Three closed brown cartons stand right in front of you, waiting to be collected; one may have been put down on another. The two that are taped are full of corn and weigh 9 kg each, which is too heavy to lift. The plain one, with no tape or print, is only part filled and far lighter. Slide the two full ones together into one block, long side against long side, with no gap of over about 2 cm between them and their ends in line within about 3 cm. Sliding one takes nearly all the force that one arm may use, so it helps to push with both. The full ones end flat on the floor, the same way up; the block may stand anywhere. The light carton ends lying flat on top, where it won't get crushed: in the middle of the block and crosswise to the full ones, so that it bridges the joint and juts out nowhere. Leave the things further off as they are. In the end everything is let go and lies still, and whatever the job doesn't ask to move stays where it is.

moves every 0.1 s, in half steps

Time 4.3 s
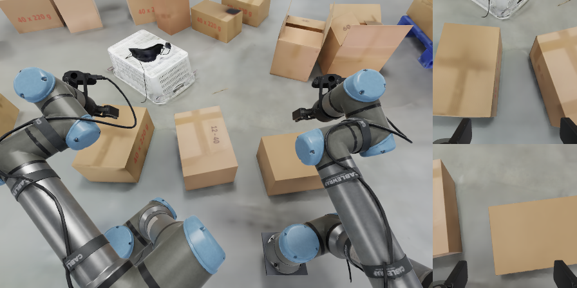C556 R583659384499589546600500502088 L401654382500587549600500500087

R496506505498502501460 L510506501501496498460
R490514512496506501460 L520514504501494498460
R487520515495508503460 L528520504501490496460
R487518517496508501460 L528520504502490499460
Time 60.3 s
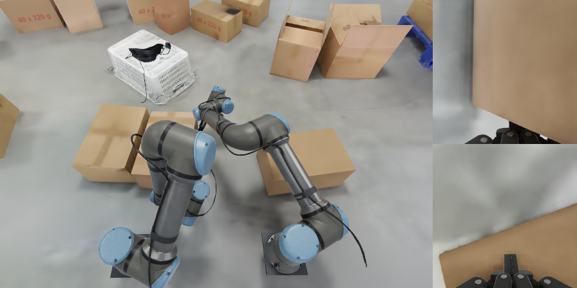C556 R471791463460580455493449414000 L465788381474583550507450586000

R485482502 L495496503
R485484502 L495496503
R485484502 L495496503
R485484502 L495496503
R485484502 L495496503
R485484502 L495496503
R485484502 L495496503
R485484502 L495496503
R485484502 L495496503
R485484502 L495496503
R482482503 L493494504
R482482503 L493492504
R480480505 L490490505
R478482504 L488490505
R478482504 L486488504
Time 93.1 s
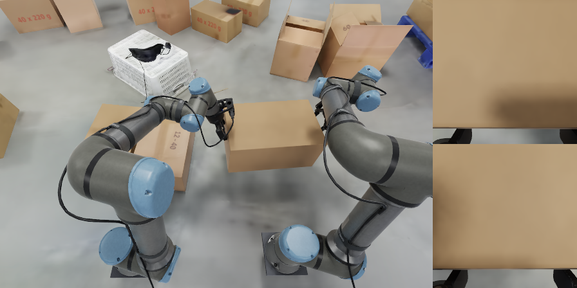C556 R617715422463593496491500600088 L510716412536593503510499400087

R462486503 L474478505
R464486502 L474480505
R463484504 L474480505
R468488503 L478482504
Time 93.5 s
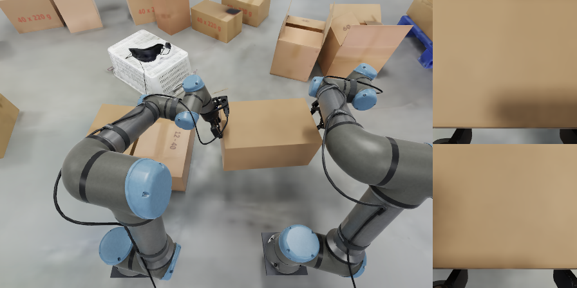C556 R612713423463593496491500600088 L505714413536593503510500400087

R466488503 L478482504501502498500
R464490502499502502500 L476484503
R460488503 L472484504
R462490503 L471482506
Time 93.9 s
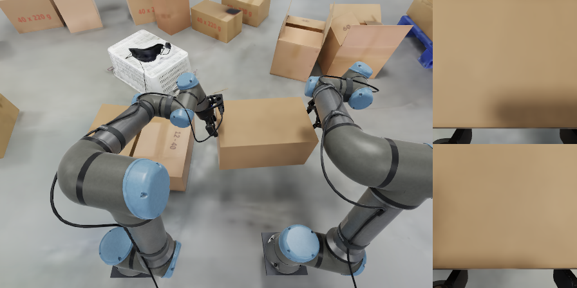C556 R607711423463593496492501600088 L500712414537593503509499400087

R462490503 L472484504
R462488503 L472482504501502498500
R462488503 L472484504
R466490503 L478486504
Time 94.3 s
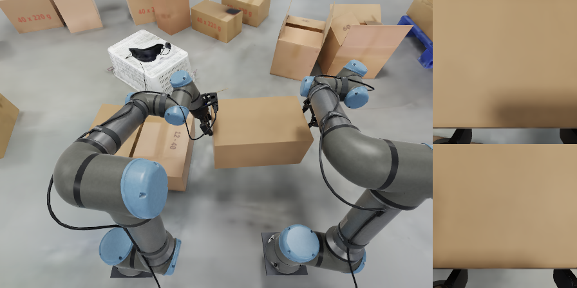C556 R601710423463593496492501600088 L494711415537593502508499400087

R466492503 L477486506
R466494503501502502500 L476486505
R460492503 L471486506502502499500
R462494503 L472488504
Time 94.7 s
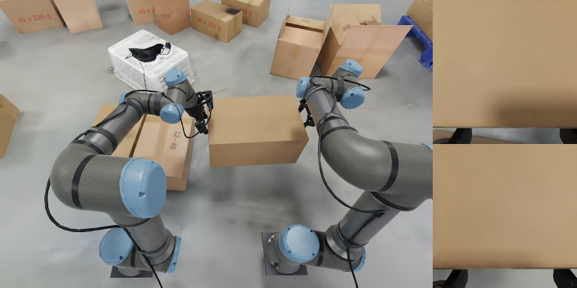C556 R596709423462593497493500600088 L489710416537593502508499400087

R460492503 L472490504
R460494503 L472488504
R460492503 L471488506
R466494503 L478488504
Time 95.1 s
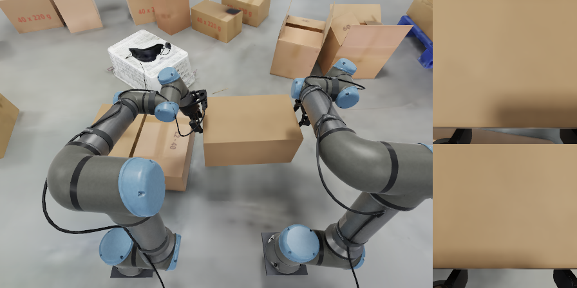C556 R590708424462593497493500600088 L483709417536593502507500400087

R466494503 L478490504501502498500
R464496502 L476492503
R460496503500502500500 L471492506
R460496503 L471490506
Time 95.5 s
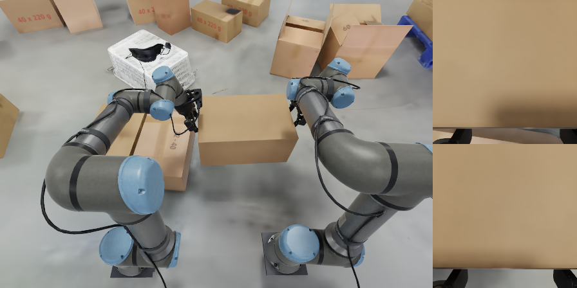C556 R585708424462593497494500600088 L478709417537593502507499400087

R460496503 L472492504
R460498503 L472492504502502499500
R460498503 L472492504
R466498503 L478492504
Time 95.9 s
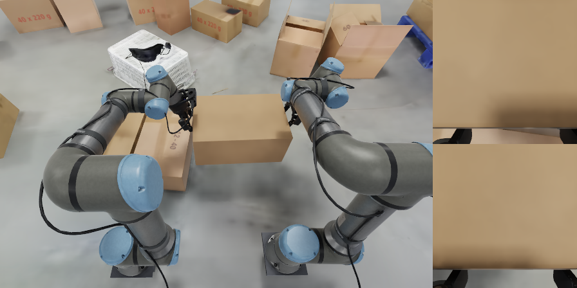C556 R579708424463593497494501600088 L472709418536593502506500400087

R466496503 L476492503
R464496502 L476494505501502498500
R460496503501500502500 L471494506
R460498503 L471494506
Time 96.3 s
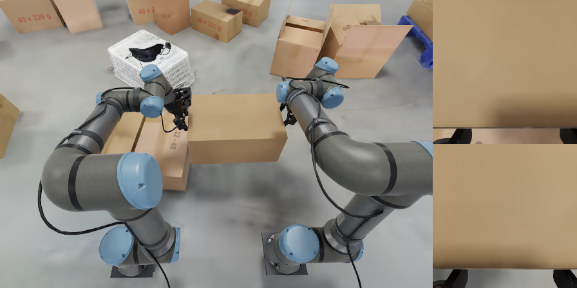C556 R574708425463593498495500600088 L467708419537593502505500400087

R460498503 L471494506
R460498503499502502500 L471494506
R460496503 L471492506
R466496503 L477492506501502498500
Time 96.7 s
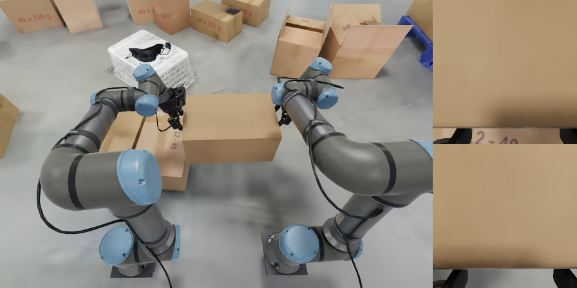C556 R568708425463593498496501600088 L461709420537593501505499400087

R464496502 L477492506
R464498502 L476494505
R458498502 L471496506
R460496503 L471496506
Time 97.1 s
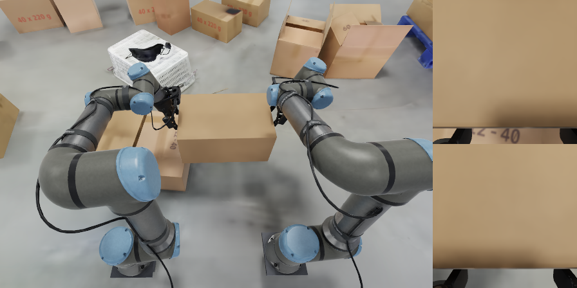C556 R563708425463593498496501600088 L455708421537593501505499400087

R460496503 L471494506502502499500
R460496503 L471496506
R460498503501502502500 L471496506
R466498503 L477494506
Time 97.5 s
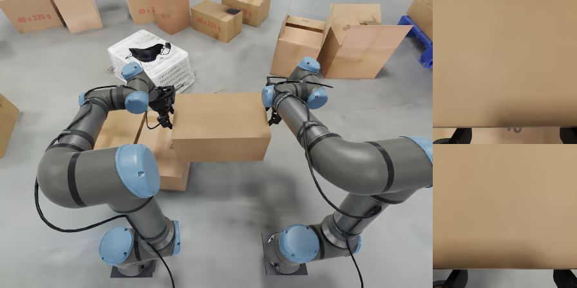C556 R557708426462593498497500600088 L450708422537593501504500400087

R465498500 L477494506
R464496502 L476496505
R458496502 L469498506501502498500
R460496503 L471496506
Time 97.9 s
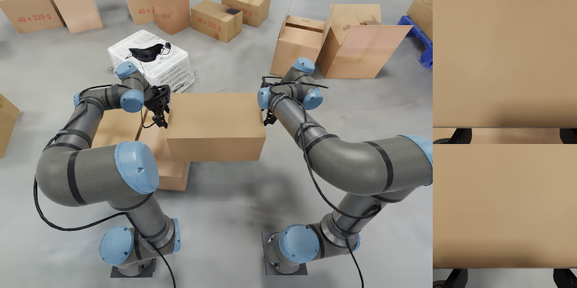C556 R552708426462593499497500600088 L444708422537593501503500400087

R458496502 L471496506
R460498503 L471496506
R460498503 L471496506
R466498503500500500500 L477496506500502500500
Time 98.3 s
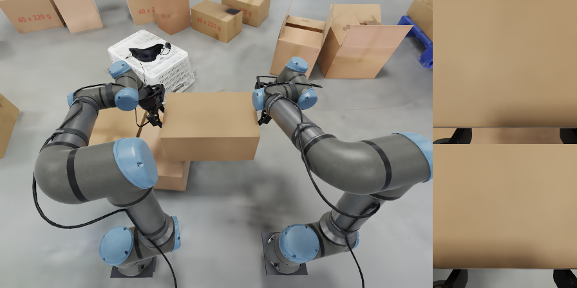C556 R546707426462593499497500600088 L438708423537593501503500400087

R466500503 L478496504
R464500502 L476498505
R460498503 L469496506
R460498503499500502500 L471496506
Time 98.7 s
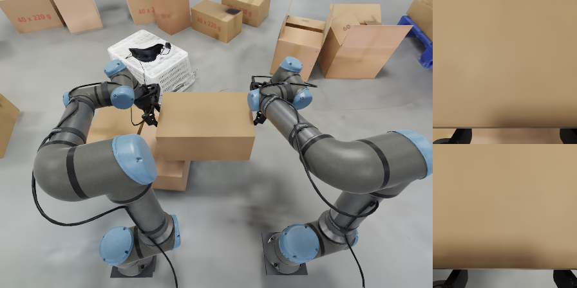C556 R542707426463593499498500600088 L434708424537593501502500400087

R459498505 L471496506
R459498505 L471498506501502498500
R457498504501500502500 L469498506
R464498502 L476496505
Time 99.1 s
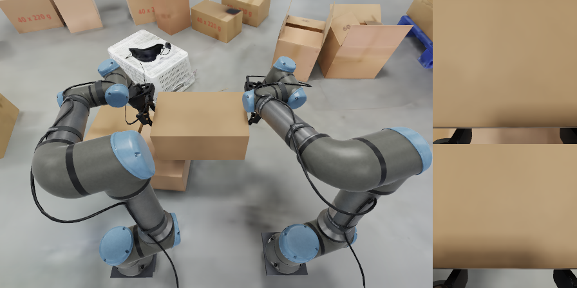C556 R536707427462593499498501600088 L428708425537593500501500400087

R464498502 L477496506
R464498502 L476496505
R460498503500500500500 L471498506
R459498505 L471496506500502500500
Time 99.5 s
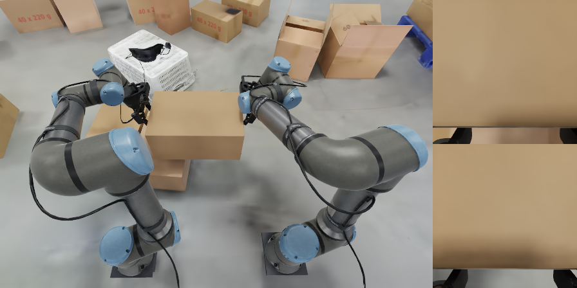C556 R530708427463593499499500600088 L422708426537593500501500400087

R460498503 L471496506
R457498504501500502500 L469496506
R458496502 L469498506
R463496504 L476498503
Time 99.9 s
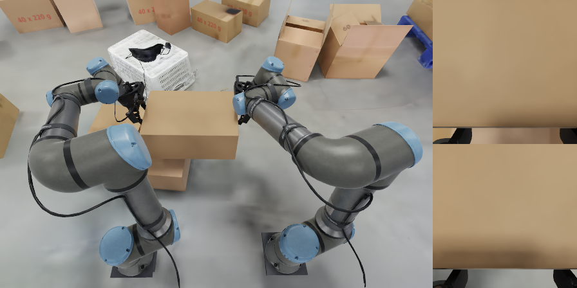C556 R524708427462593500500500600088 L416708427537593500501500400087

R466498503 L478498504501502498500
R463498504499500502500 L476496505
R460498503 L471496506
R458496502 L471496506
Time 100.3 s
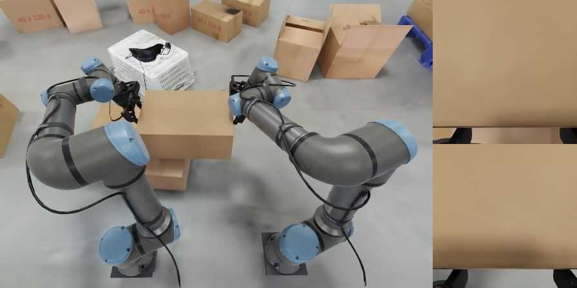C556 R519708428462593500500501600088 L411708428537593500500500400087

R458496502 L471498506
R457496504502502501500 L469498506
R459498505 L471498506501502498500
R463498504 L476498503
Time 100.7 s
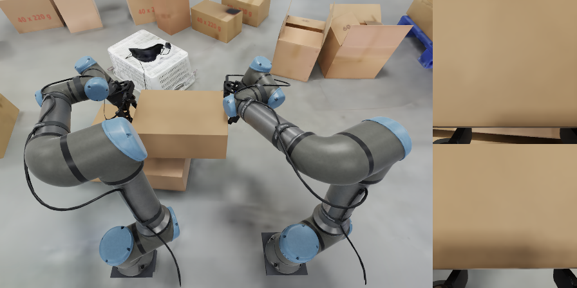C556 R513708428463593501502500600088 L405708429537593500499500400087

R466498503 L478498504
R462496501 L476496505
R458496502 L471496506
R458498502 L471496506
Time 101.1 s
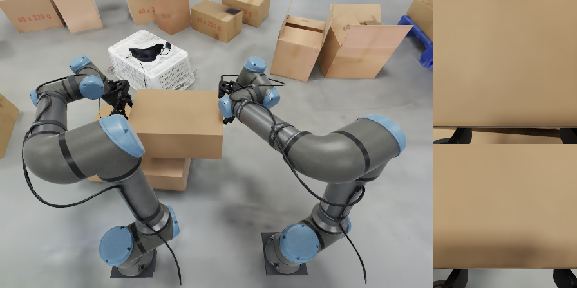C556 R508708428463593501502500600088 L400708430537593500499500400087

R459498505 L472498504500502500500
R458498502499500502500 L471498506
R458496502 L471498506
R464496502 L476498505
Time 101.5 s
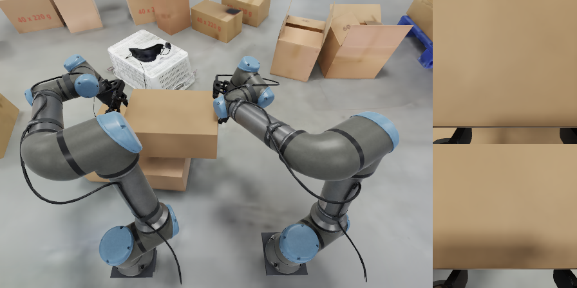C556 R503708429463593500502500600088 L395708430537593499498500400087

R463496504 L476496503
R463498504 L476496503
R458496502 L471496506501502498500
R458496502501502502500 L471498506
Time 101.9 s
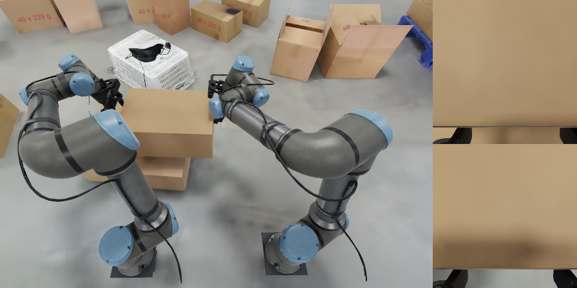C556 R497708429463593500502501600088 L390708431537593499498500400087

R458496502 L469498506
R458498502 L472498504
R458498502 L471498506
R464496502 L478498504
